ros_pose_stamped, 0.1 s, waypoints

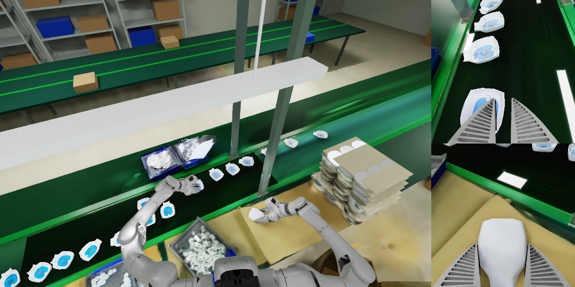R 429 -241 49, 27 51 -82, 80 -59 -10, 80. L 662 135 61, 37 -47 -80, -90 -39 -19, 24. Camera -113 58 1300, 69 -5 -72, -9 -100 -2
right_pose: {position: {x: 0.4290, y: -0.2406, z: 0.0492}, orientation: {x: -0.857, y: -0.419, z: -0.244, w: 0.178}}
right_gripper: {position: 0.0802}
left_pose: {position: {x: 0.6616, y: 0.1347, z: 0.0607}, orientation: {x: 0.777, y: -0.546, z: 0.299, w: 0.090}}
left_gripper: {position: 0.0240}

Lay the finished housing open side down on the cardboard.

right_pose: {position: {x: 0.4283, y: -0.2405, z: 0.0500}, orientation: {x: -0.857, y: -0.418, z: -0.244, w: 0.177}}
right_gripper: {position: 0.1200}
left_pose: {position: {x: 0.6666, y: 0.1302, z: 0.0385}, orientation: {x: 0.779, y: -0.545, z: 0.299, w: 0.088}}
left_gripper: {position: 0.0250}
